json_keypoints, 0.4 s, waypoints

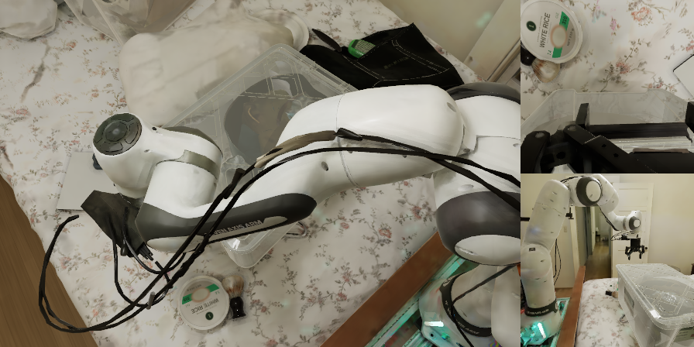R 541 401 282, 2 1 -100, 99 15 3, 87. Camera 186 427 1069, 35 -29 -89, -64 -77 -1
{"arm": {"points": [537.9, 399.3, 402.0, 487.8, 392.5, 280.7, 593.8, 408.7, 283.4]}}

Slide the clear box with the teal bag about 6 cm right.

{"arm": {"points": [551.5, 403.0, 399.2, 497.9, 397.2, 279.3, 604.9, 408.4, 279.1]}}
